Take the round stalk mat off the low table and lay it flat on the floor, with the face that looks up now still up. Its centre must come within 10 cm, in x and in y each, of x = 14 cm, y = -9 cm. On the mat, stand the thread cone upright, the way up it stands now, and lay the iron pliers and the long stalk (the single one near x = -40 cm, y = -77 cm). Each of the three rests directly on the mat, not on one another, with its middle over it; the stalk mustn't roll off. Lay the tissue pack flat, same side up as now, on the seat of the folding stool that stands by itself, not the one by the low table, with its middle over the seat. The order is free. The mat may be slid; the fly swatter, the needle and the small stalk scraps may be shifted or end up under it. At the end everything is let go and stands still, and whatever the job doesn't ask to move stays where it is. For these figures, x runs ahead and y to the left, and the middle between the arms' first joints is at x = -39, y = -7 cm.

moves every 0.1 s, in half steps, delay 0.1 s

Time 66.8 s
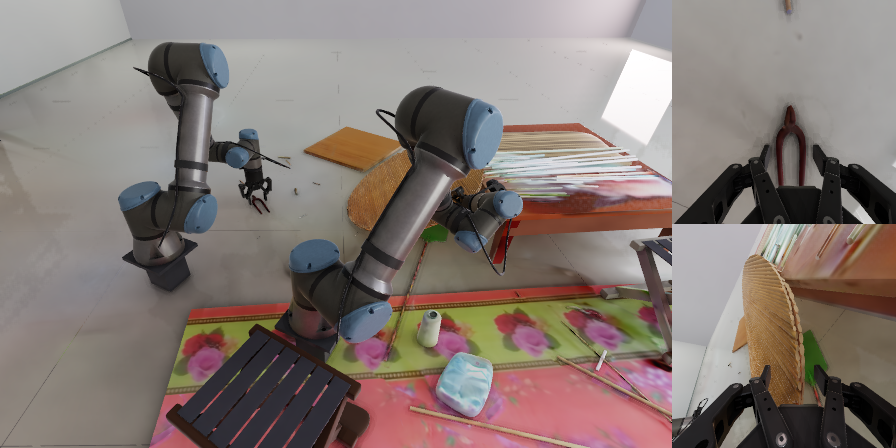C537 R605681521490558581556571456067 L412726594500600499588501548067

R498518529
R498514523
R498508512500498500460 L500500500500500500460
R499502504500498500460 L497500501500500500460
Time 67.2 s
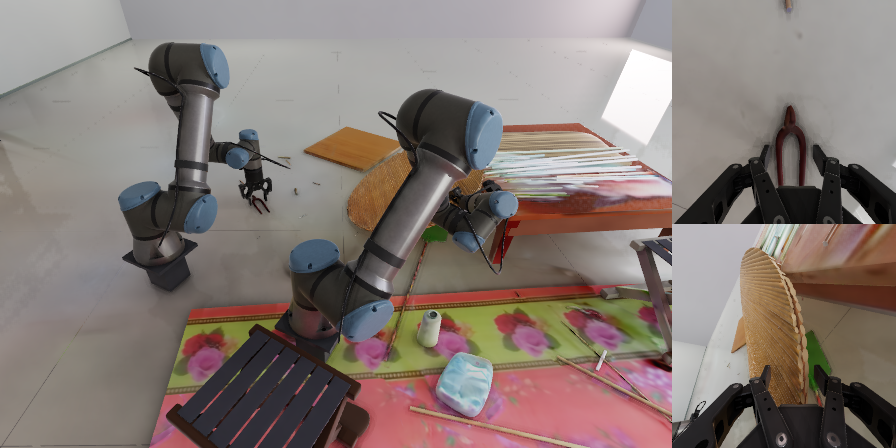C537 R604684525490558581556571457066 L412726594500600499588500548067

R499500502500498500460 L497500501500500500460
R501498503500500500460 L498500499500500500460
R502498501501500498464 L500500500500500500460
R502500501501500498465 L500500500500500500460
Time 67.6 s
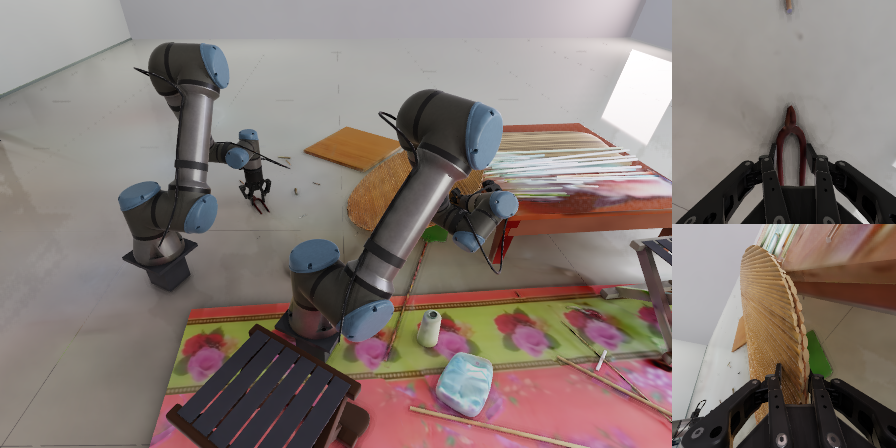C537 R604684525489558581556571457035 L412726594500600499588500548047

R502500501500500500465 L500500500500500500460
R500502500500500500465
hold
hold
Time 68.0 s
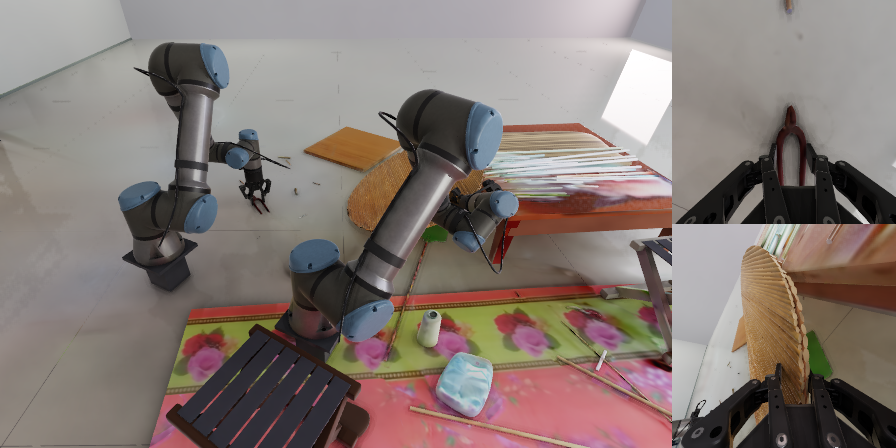C537 R604684525490557581557571457034 L412726594500600499588500548047

hold
hold
R501492498503498503490 L500488500
R501482496506496506490 L500476500
R499472496509492510490 L500466500
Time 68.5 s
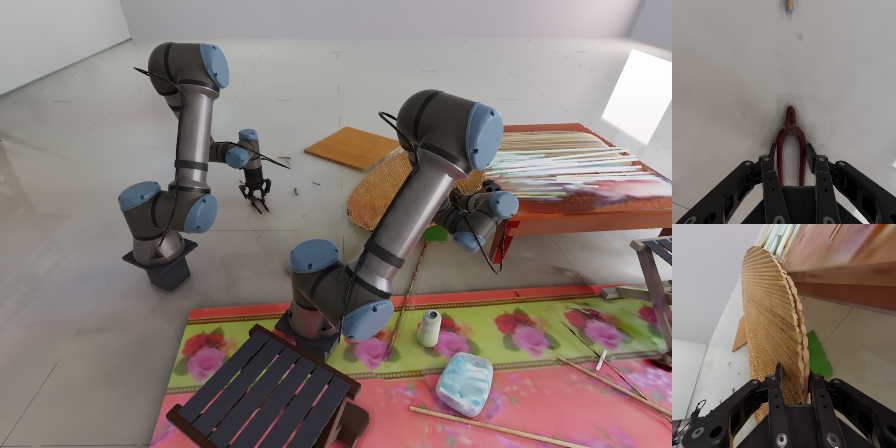C537 R604683525488556582556572459032 L412724594500600499588501548047

R501470498509492510467 L500466500
R500474500508494507469 L500474500
R500474500509494505471 L500474500
R496472501508494507472 L500472500
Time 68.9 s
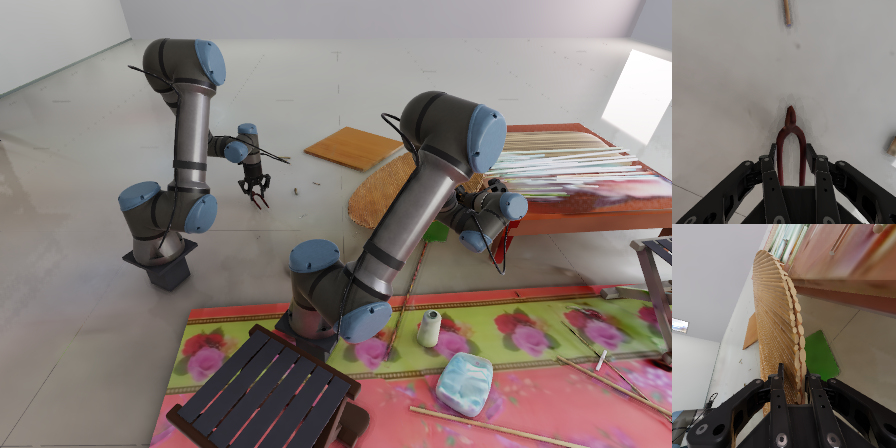C537 R604679524482551584553577465027 L412719594500600499588501548047

R496468501510492508473 L502466501
R496466501509494510474 L502466501
R499470502509494505475 L501474503
R497472503508496507477 L499474502
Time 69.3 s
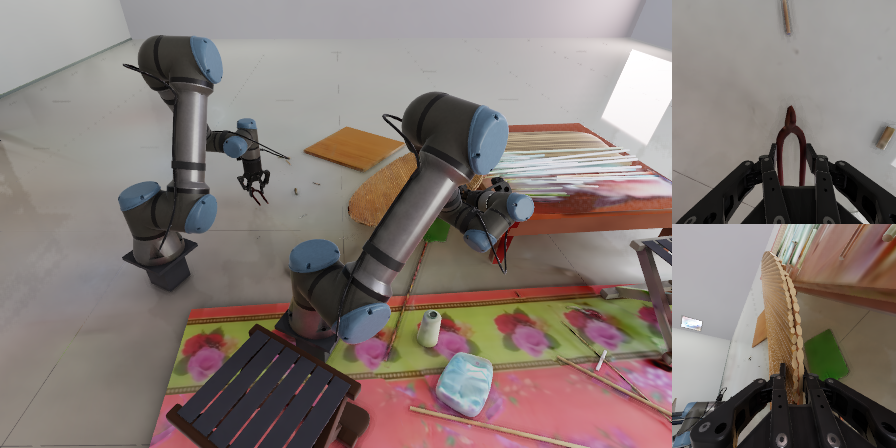C537 R603675524476546585550581470022 L412714594500600499588501548047

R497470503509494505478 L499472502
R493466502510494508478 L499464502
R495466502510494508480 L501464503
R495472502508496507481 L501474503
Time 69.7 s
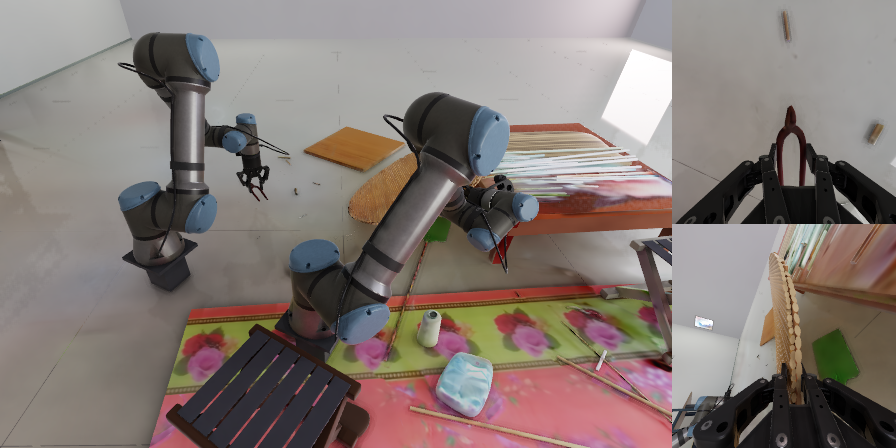C537 R602670524471540587547585477017 L412708594500600499588501548047

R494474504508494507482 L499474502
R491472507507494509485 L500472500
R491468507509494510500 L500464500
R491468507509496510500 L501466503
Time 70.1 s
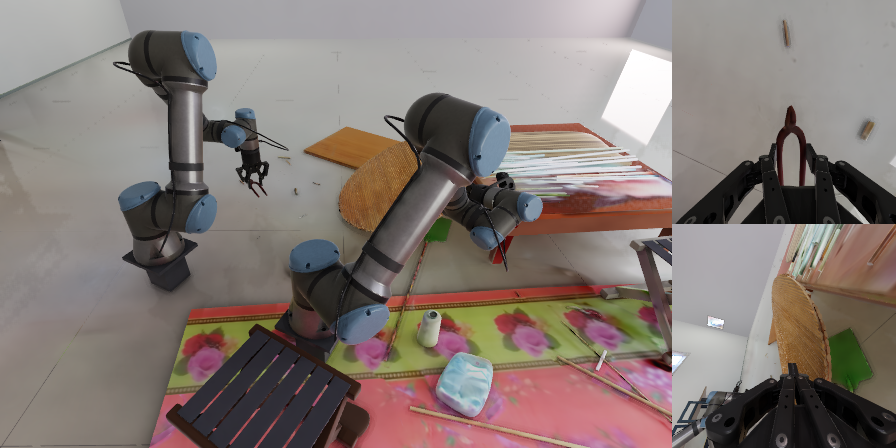C537 R601666525466535587544588482000 L412704594500600499588501548047

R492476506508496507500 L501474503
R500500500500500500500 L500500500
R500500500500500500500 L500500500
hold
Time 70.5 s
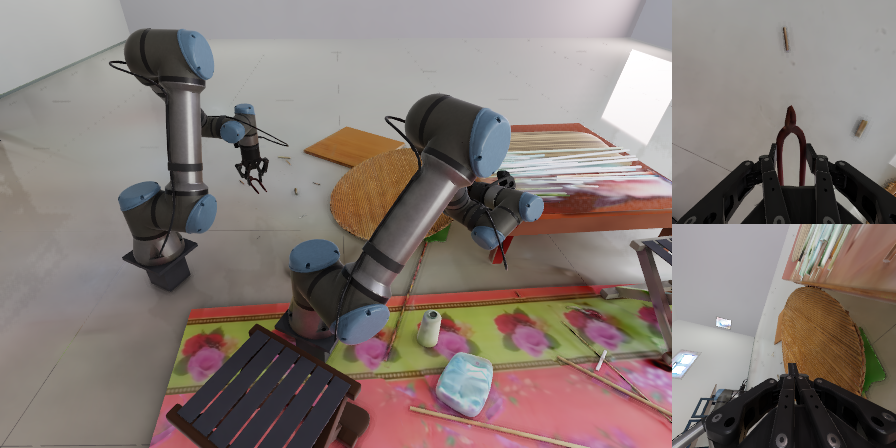C537 R600664526464532588541590484000 L412701594500600499588500548047

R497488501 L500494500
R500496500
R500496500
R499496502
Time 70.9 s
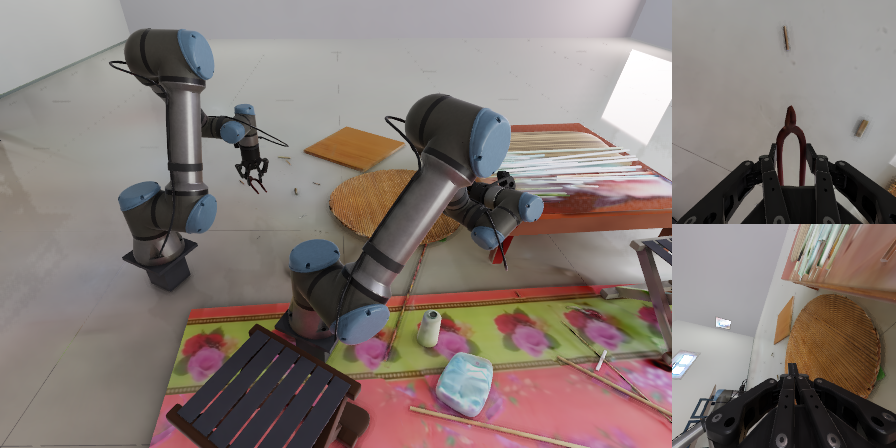C537 R600663526464532588541590484000 L412700594500600499588501548047

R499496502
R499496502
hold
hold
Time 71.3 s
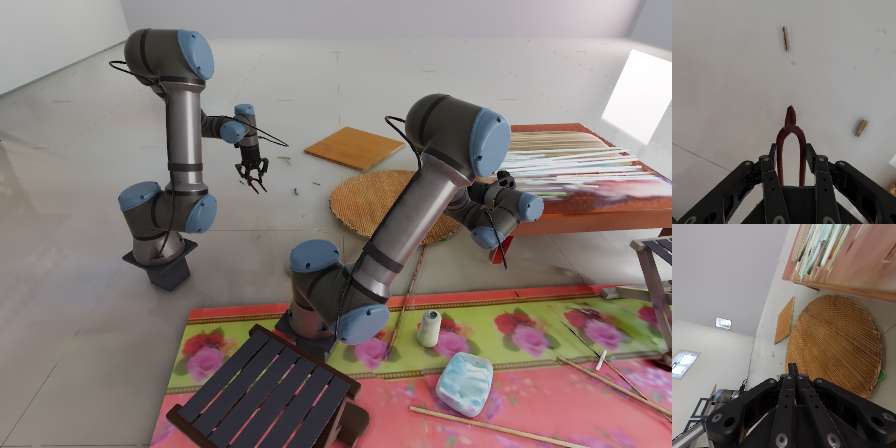C537 R600663526464531588541590485000 L412700594500600499588500548046

R490508505499498496500
R466532518498494482500
R432568531494490462500
R403594543492484442500
R382606542491480429500
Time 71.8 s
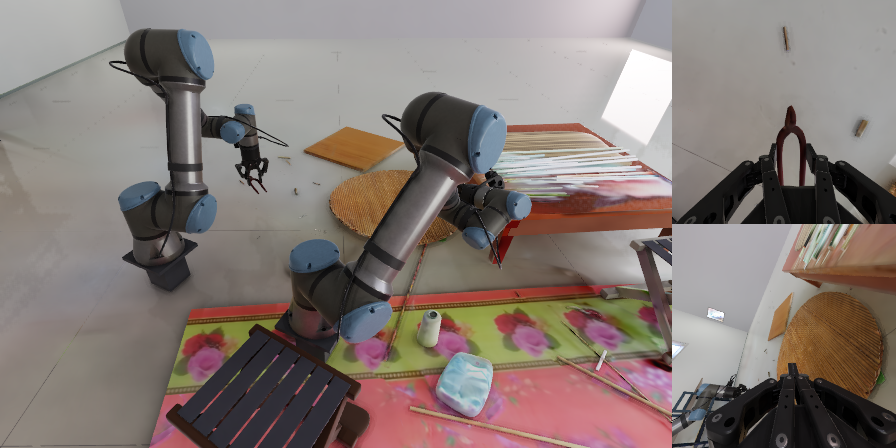C537 R592671530466538586555582485000 L412700594500600499588500548046

R374604535492476419500
R372594521494474413500
R381576507497472412500
R394554495499474417500
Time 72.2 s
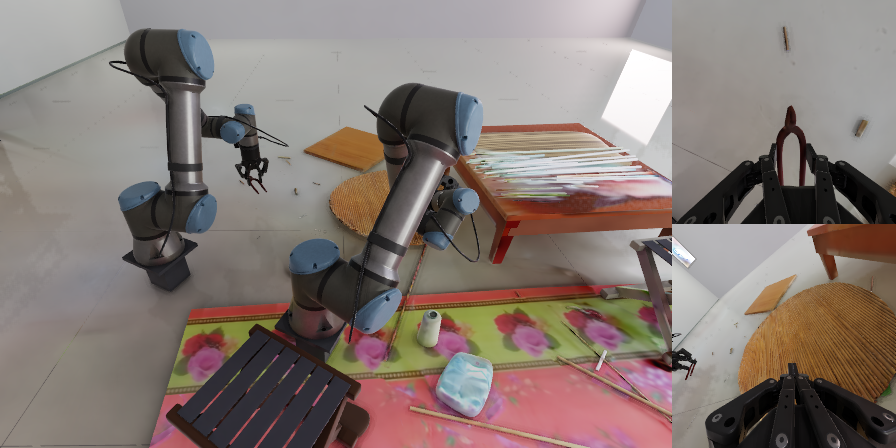C537 R567691536480559578593537495000 L412700594500600499588500548046

R414532485501476424500
R433514479501480435500
R452504479501484449500
R473498486500490468500
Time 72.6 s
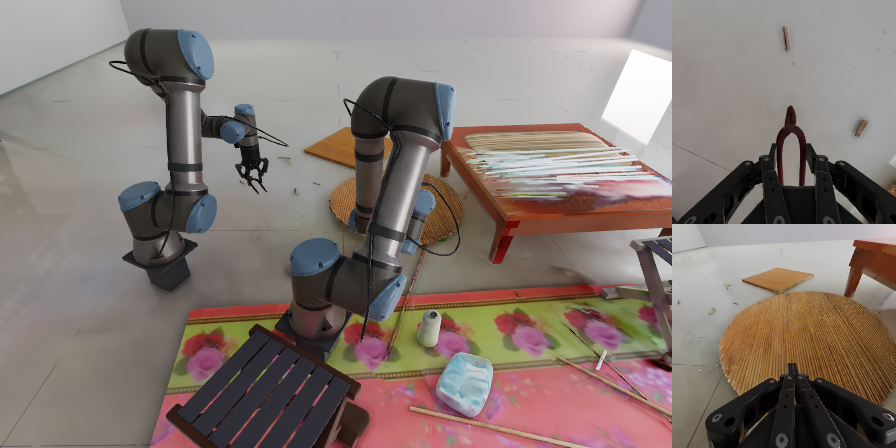C537 R554696533495564577600498508000 L412700594500600499588500548046

R489496494500496487500
hold
hold
hold
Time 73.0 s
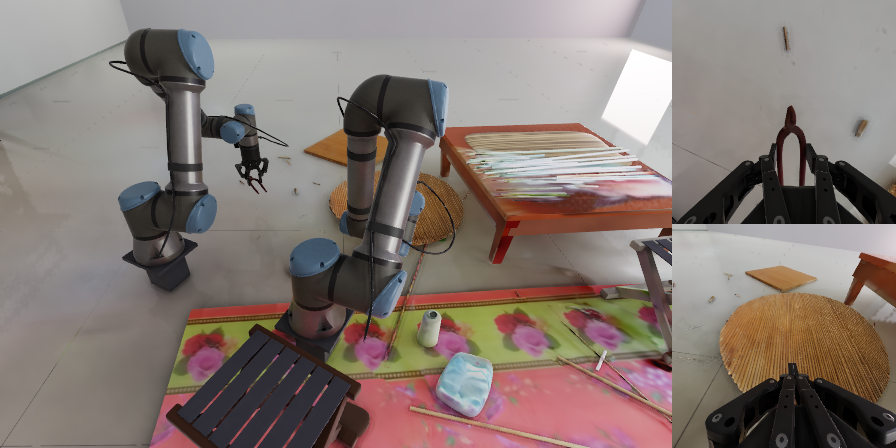C537 R552696532499564577599489511000 L412700594500600499588500548046

hold
R494506500498498495500
R475520504495492483500
R451540508491482470500
R427556509489472454500
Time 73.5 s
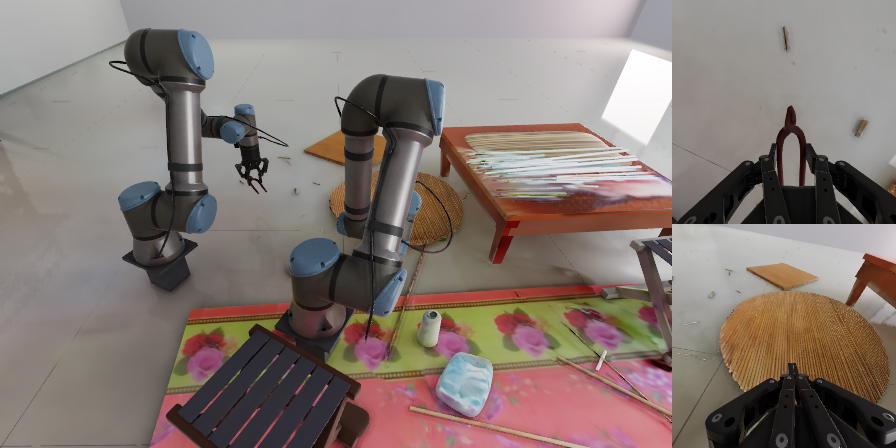C537 R549697532500565576598483514000 L412700594500600499588500548046

R414562504486466442500
R406558497485460433500
R408548489487458428500
R415530483488456426500
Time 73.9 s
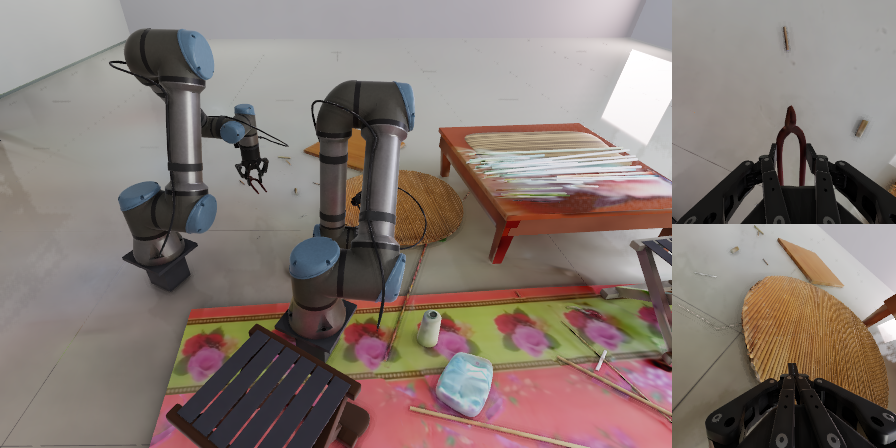C537 R533708533509570571580452537000 L412700594500600499588500548046

R424514480491458427500
R435498480494460432500
R449490482495466441500
R465486486497474454500
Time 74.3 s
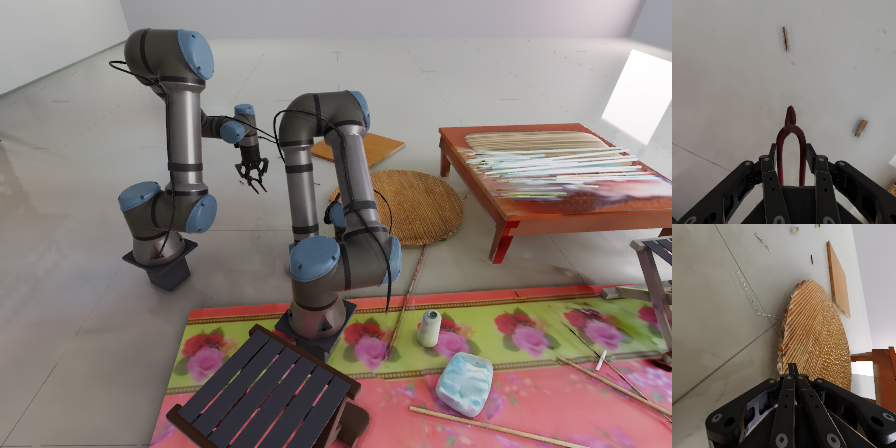C537 R518709529523565572534425557000 L412700594500600499588500548046

R480490491499484472500
R491496495500494487500
hold
hold
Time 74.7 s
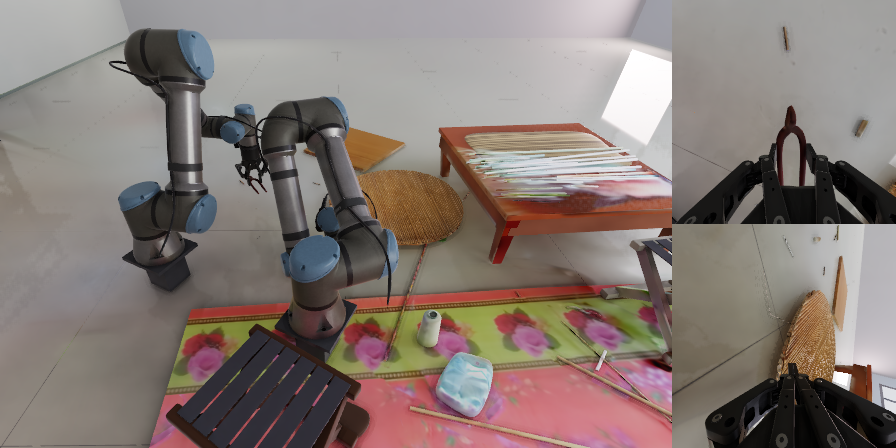C537 R516708528526563574521422559000 L412700594500600499588500548046

hold
hold
R502510505500500500540
R504520512500500500540
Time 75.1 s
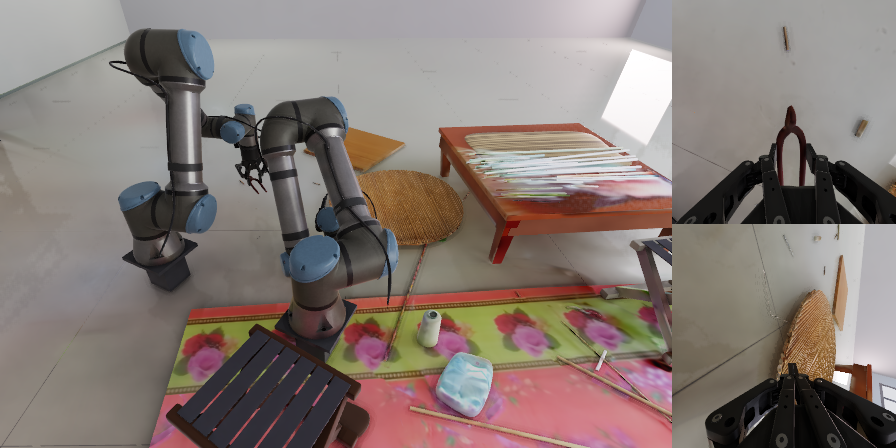C537 R516708528526563573521422559001 L412700594500600499588500548046

R505528517500500500540
R506528515500500500540
R506530515500500500538
R506528515500500500527
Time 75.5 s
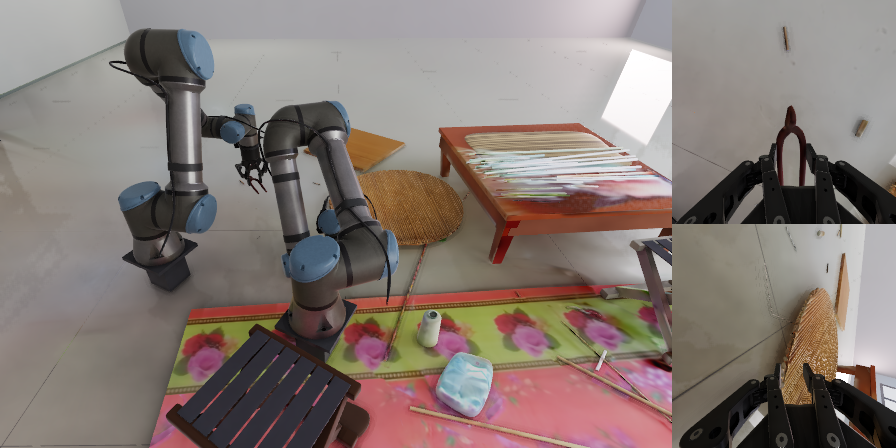C537 R517713530526563573521422559043 L412700594500600499588500548046

R506524519500500500515
R509520524
R507518522
R509512524
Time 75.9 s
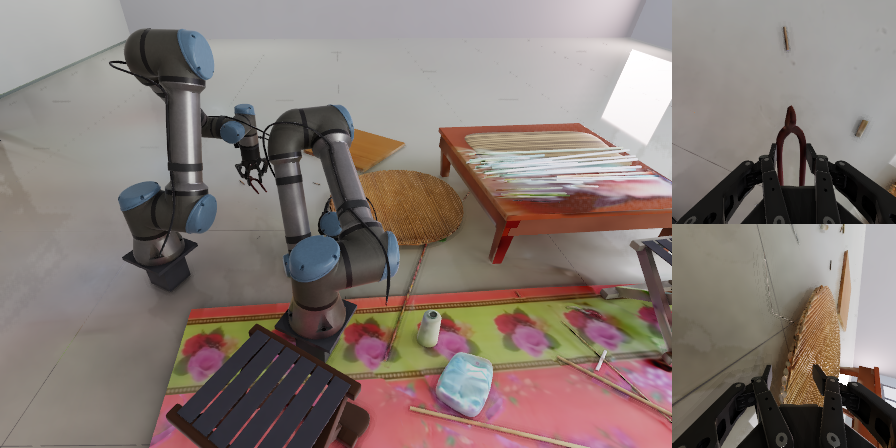C537 R518717535526563574521422559064 L412700594500600499588500548046

R509506524
R510502531
R508500526
R510500527
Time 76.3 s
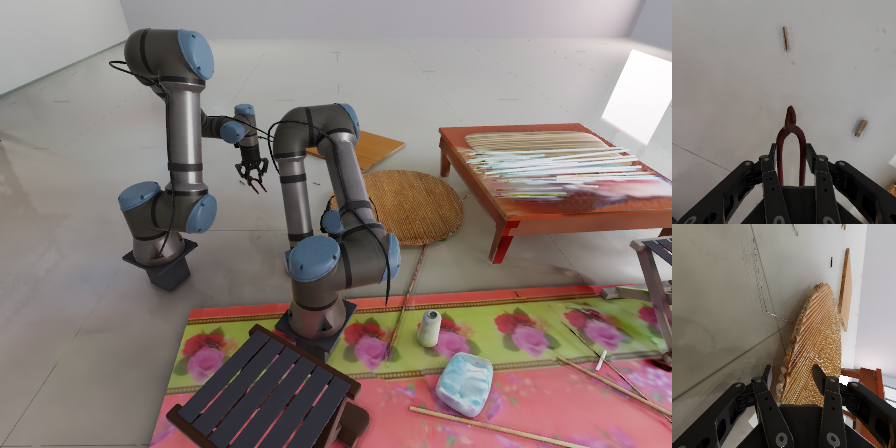C537 R520718539526563573521422559064 L412700594500600499588500548046

R510500527
R510500531
R507500523
R504498514500500500460
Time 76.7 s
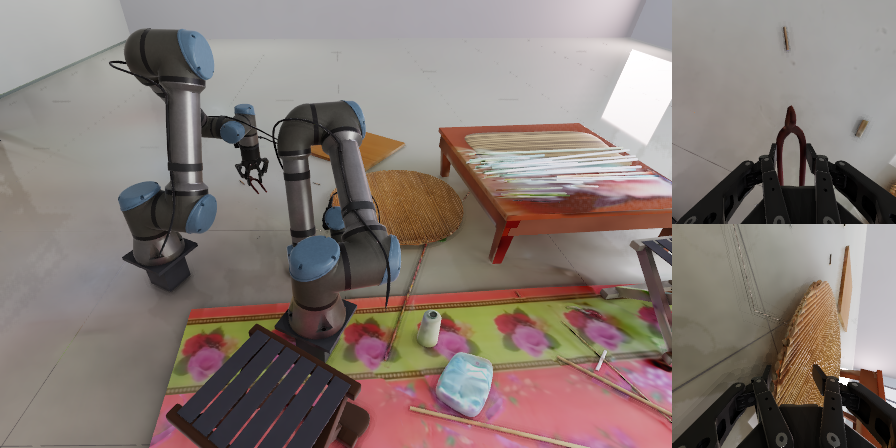C537 R522718544526563573521422559064 L412700594500600499588500548046

R501500504500498500460
R499498502500498500460
R499500502500500500460
R500502500498500499460
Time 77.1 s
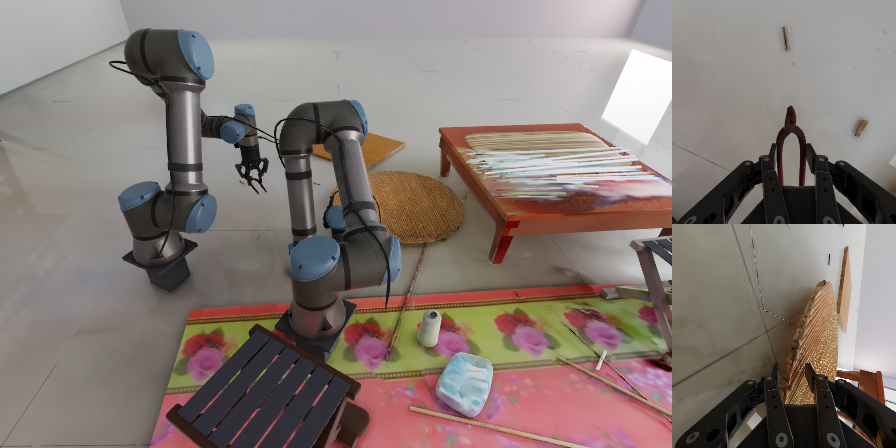C537 R522718545525563574520422559043 L412700594500600499588500548046

R500502500500500500460
R500500500500500500460
hold
hold
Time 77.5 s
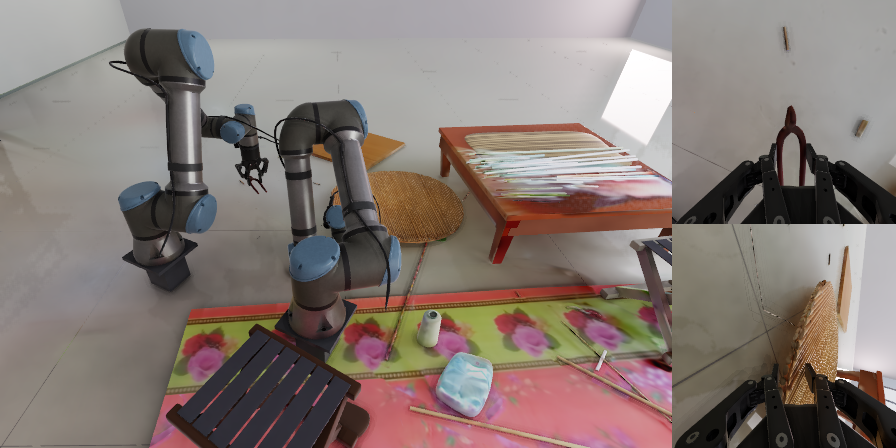C537 R522718545526563574521422559043 L412700594500600499588500548046

hold
hold
R501488498
R501476498504500499490
R499466497507500498490
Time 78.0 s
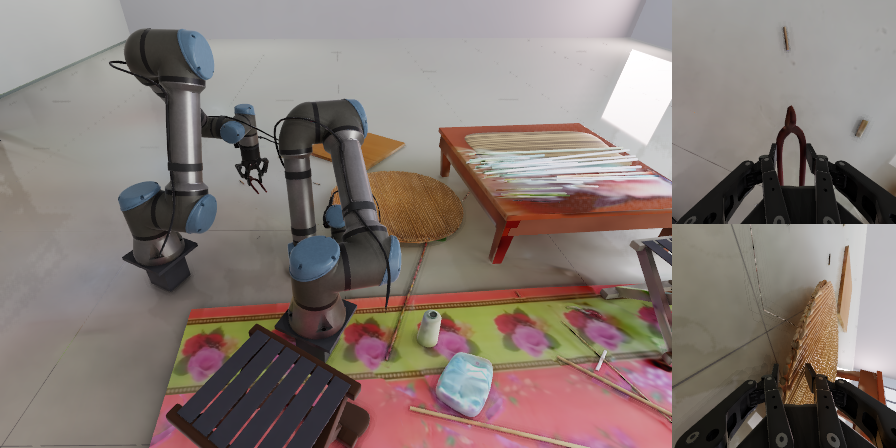C537 R522717545526563573521422559042 L412700594500600499588500548046

R499466497508500496490
R499466497505500498460
R498476499504500499461
R498476499504500499461
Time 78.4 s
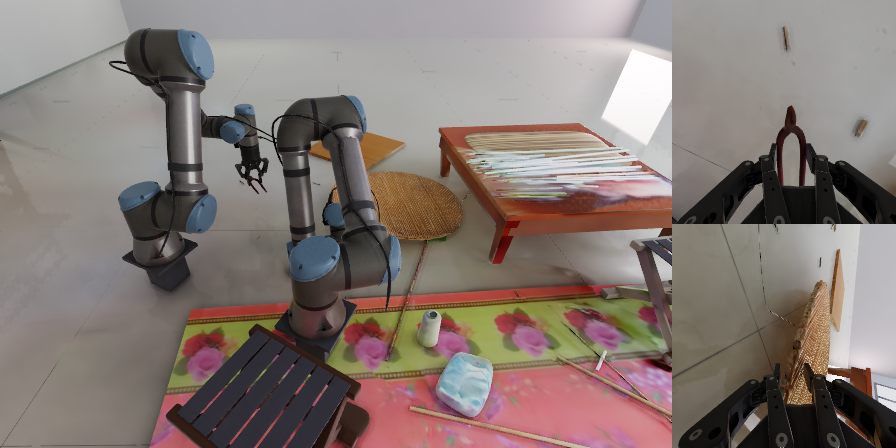C537 R522711544527559576520420556037 L412700594500600499588500548046

R499474497505500498463
R499464496505500498463
R499464497507500498464
R499464497507500498465
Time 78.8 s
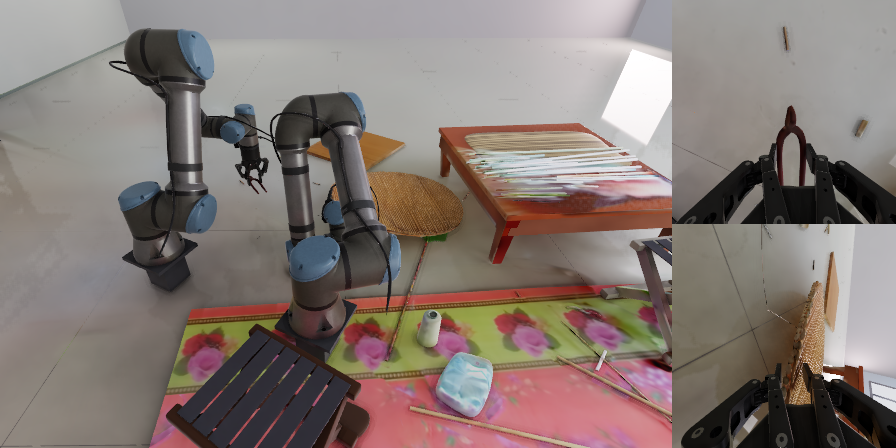C537 R521706543527557577519418554033 L412700594500600499588500548046

R499466497507500498466
R499472497504500499468
R498484499502500501468
R497494501500500500470
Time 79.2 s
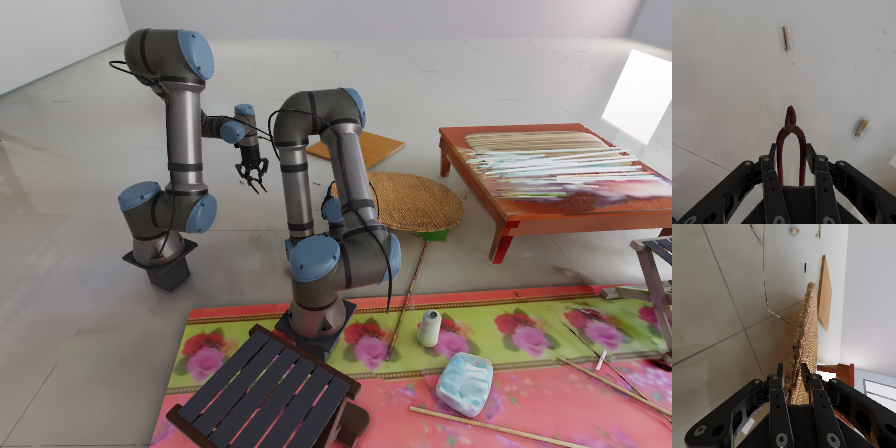C537 R521701543528555579518416552030 L412700594500600499588500548046

R499498502500500500470
R500498500500500500470
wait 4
R496500501
R480506502499500504490
R460514501494502506490
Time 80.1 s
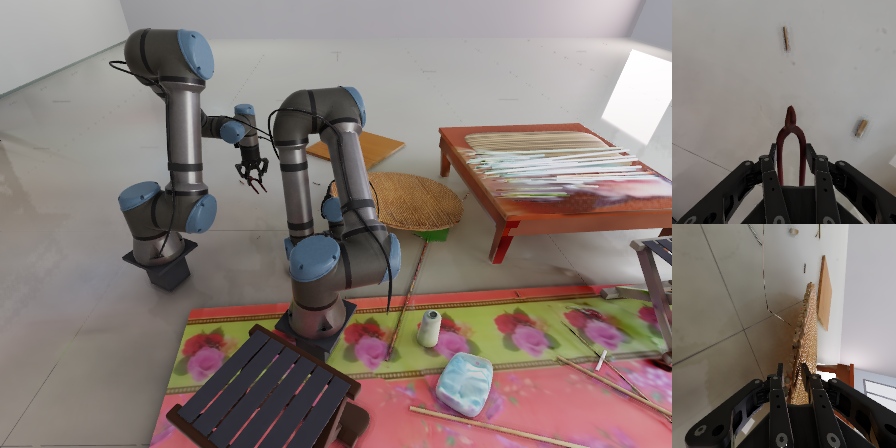C537 R521701543528555579518416552030 L412700594500600499588500548046

R437524497489504509490
R420528493487506508490
R407532487487508508469
R399532480487508508468
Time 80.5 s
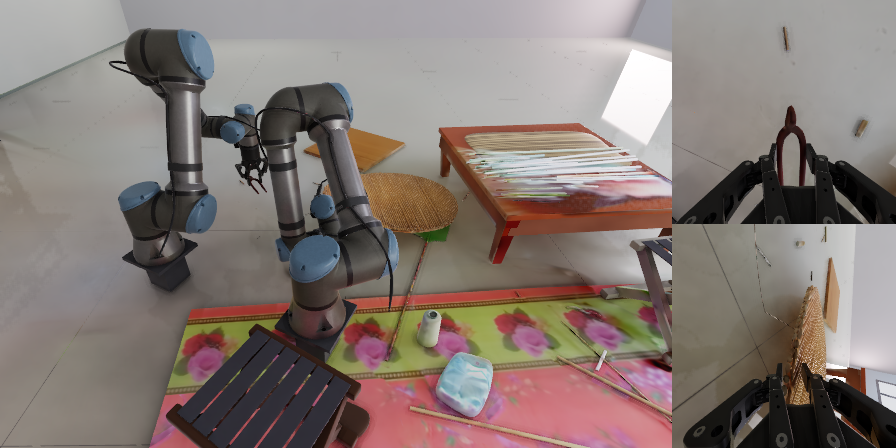C537 R507706542527562574525422557033 L412700594500600499588500548046

R395530472487508506467
R395524468490508503466
R397518462492508499465
R402512458497508497464
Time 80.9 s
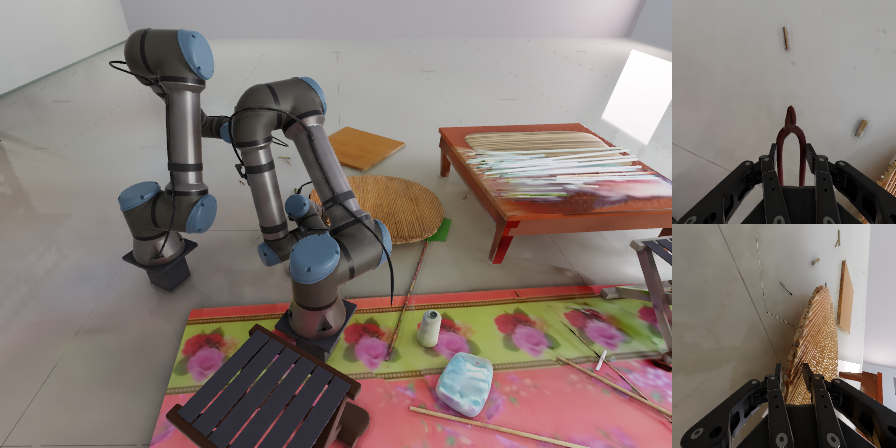C537 R488710537529568568530426560036 L412700594500600499588500548046

R409504456500506494490
R418498457505504493490
R425492459507502492490
R435490463509502493490
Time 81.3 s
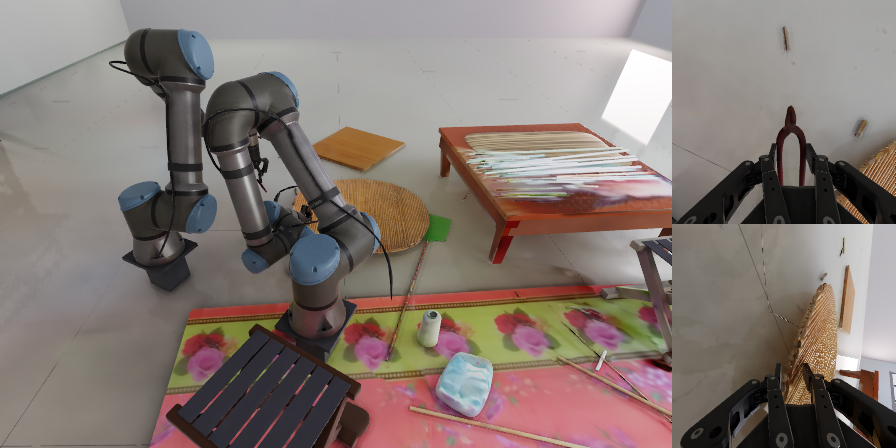C537 R474711530534566567529425559035 L412700594500600499588500548046

R443488468511500493490
R456486474510498497490
R467488480510498497467
R481492489505498498468
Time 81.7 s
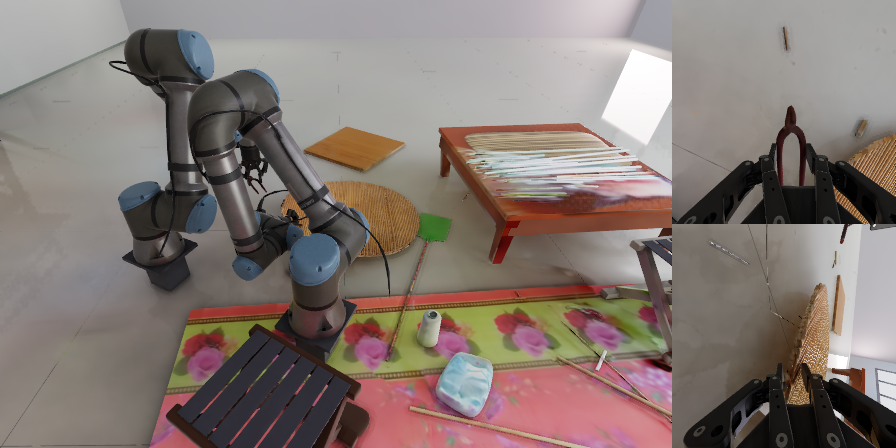C537 R464708524536560571527420554031 L412700594500600499588500548046

R491496495503500499469
R498500499500500500470
hold
hold
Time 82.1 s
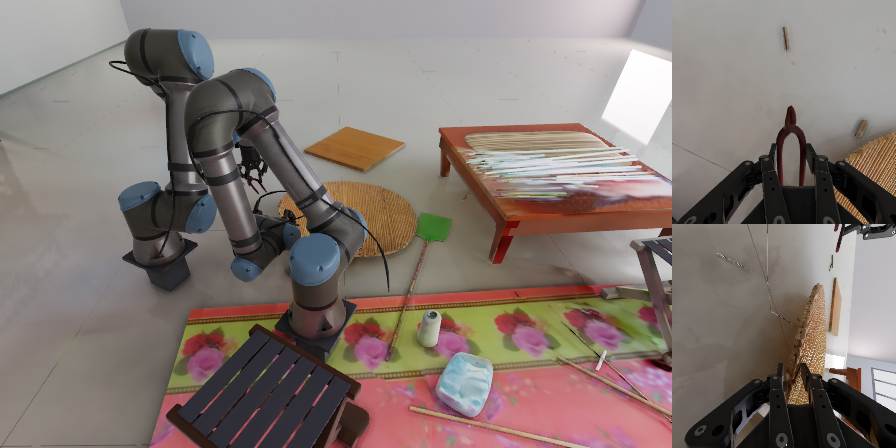C537 R462708523536559572526419553030 L412700594500600499588500548046

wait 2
R500512500497500501490
R500524500495500502490
R500534500492500504490
R501534498492500504490
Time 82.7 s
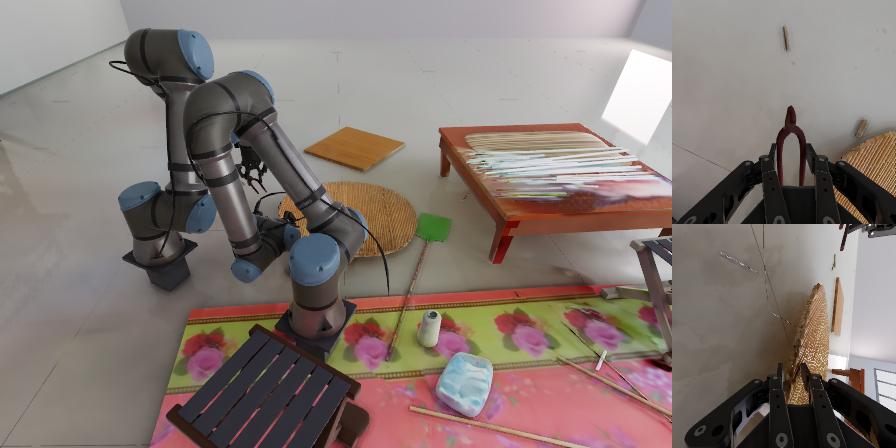C537 R462711523535561571527421555031 L412700594500600499588500548046

R503526499
R503524499498500499523
R502524501498500499523
R498522495500500500532
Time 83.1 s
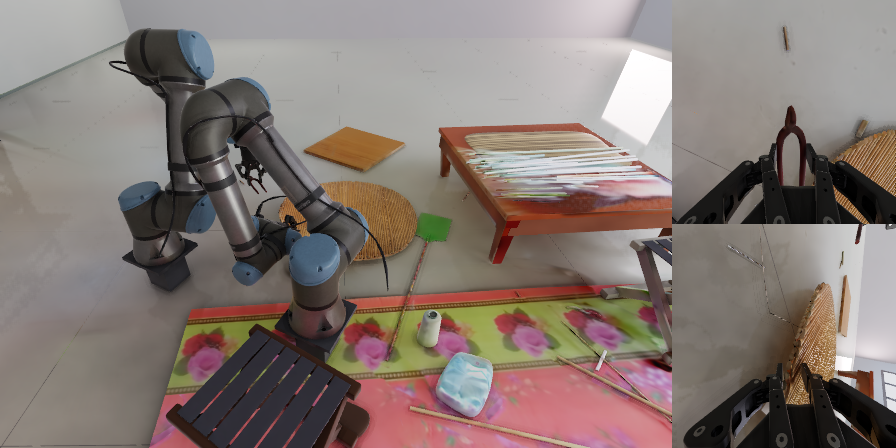C537 R462715523535563570528422556034 L412700594500600499588500548046

R495516490500500500526
R490508480500500500515
R490502473
R487500470
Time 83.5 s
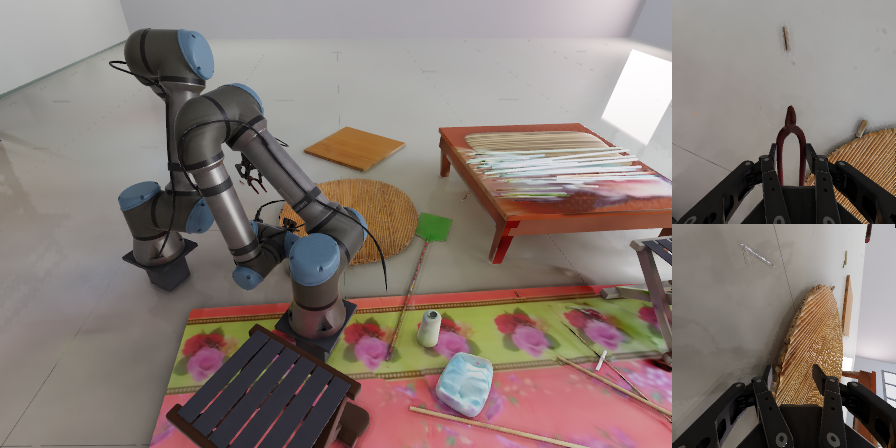C537 R460718520534563569528423557063 L412700594500600499588500548046

R489498477
R489498477
R490494475
R488494473
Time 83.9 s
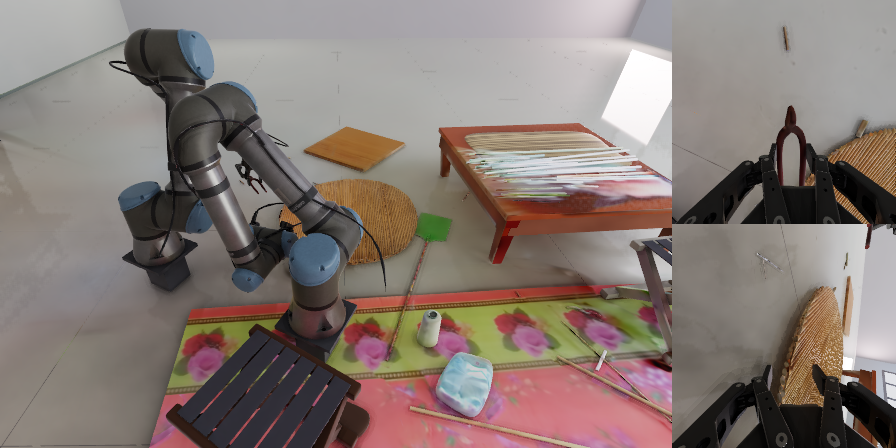C537 R458718515534563569528423557063 L412700594500600499588500548046

R490494480
R493486489500500500524
R498476495500500500524
R501466498500500500522
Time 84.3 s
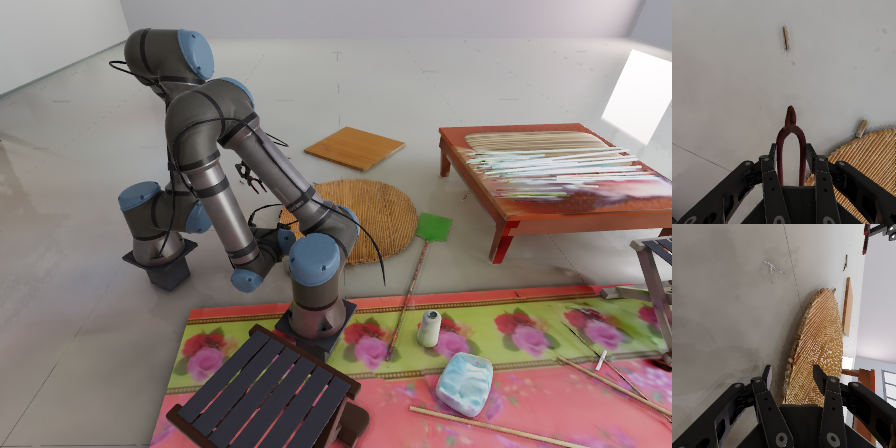C537 R457716512534563569528423557071 L412700594500600499588500548046

R501466498500500500510
R500466500
R501468498
R501468498
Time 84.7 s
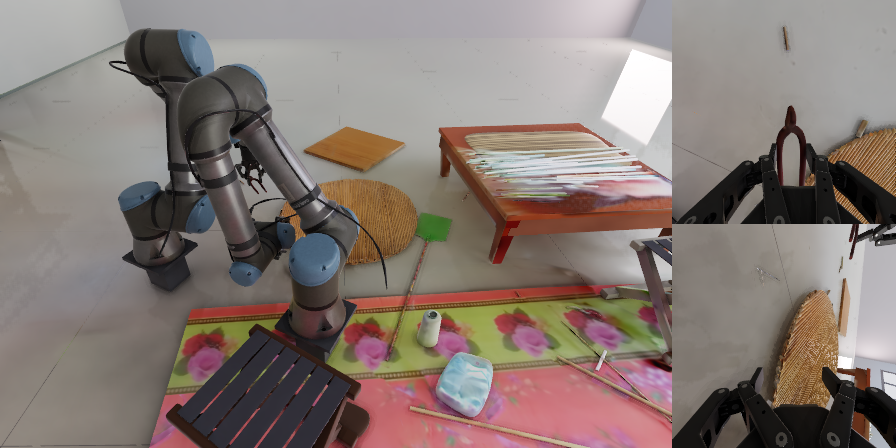C537 R457709512534563569528422557087 L412700594500600499588500548046

R501478498
R500490500
hold
hold
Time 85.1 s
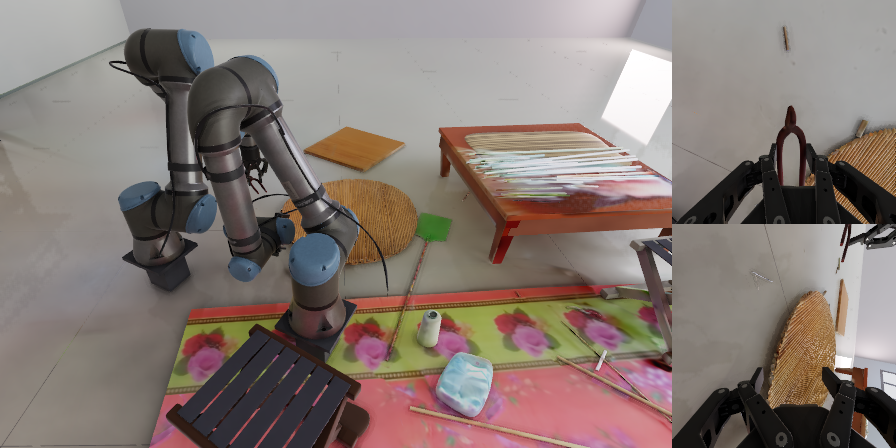C537 R457707512534563569528423557087 L412700594500600499588500548046

hold
R511502499498502499500
R540504495489512501500
R579508485477522500500
R615510472467534503500
R635510453459540507500
R644504433456546512500
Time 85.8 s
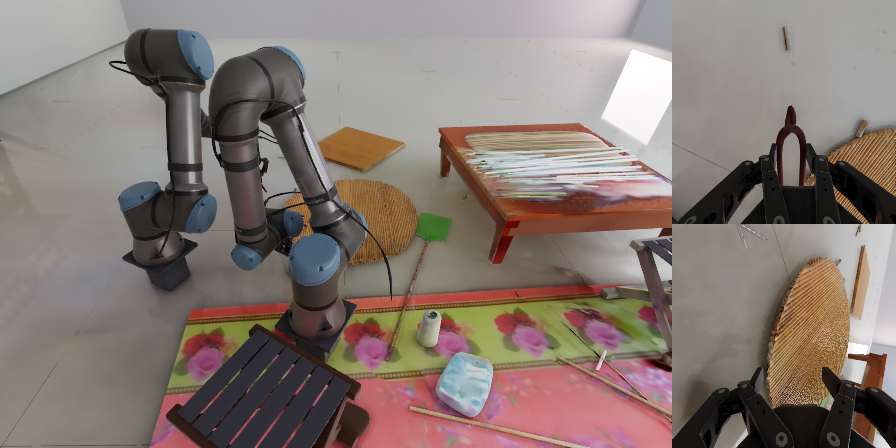C537 R475709507545575549540434564087 L412700594500600499588500548046

R638498414454548518500
R620492404457548521500
R597488402462544525500
R572484408468538525500
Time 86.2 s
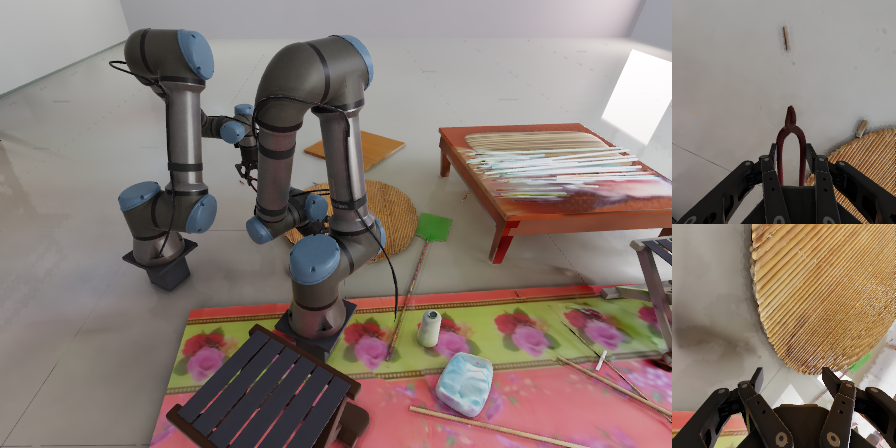C537 R496708493545588516564457564087 L412700594500600499588500548046

R549484426476530521500
R527488452487520513500
R511494481496508505500
R502498494
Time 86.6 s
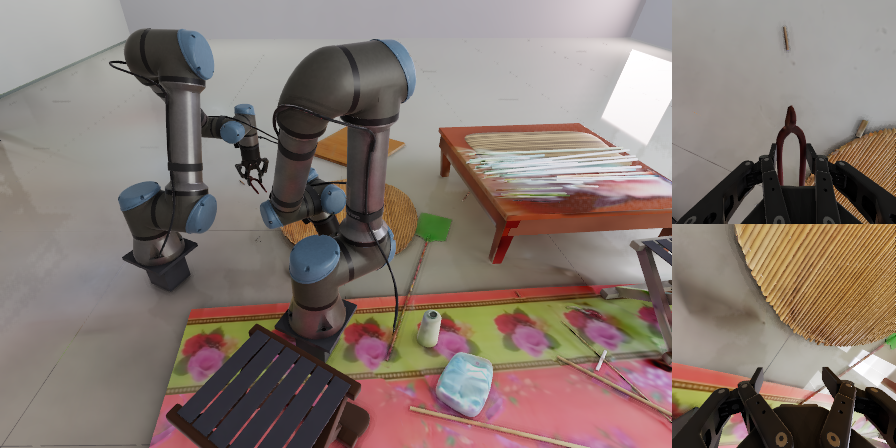C537 R505706480535594496578473556087 L412700594500600499588500548046

hold
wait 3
R504500499499502502500
R514500496499506502500
R528498493499512504500
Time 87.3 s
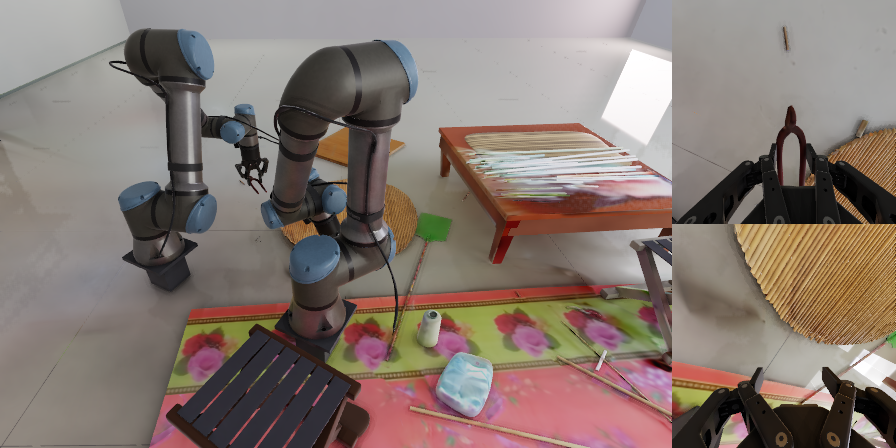C537 R506706480534594495579474555087 L412700594500600499588500548046

R540496488501520504500
R553494482500526506500
R564494475501532509500
R574492469501538509500
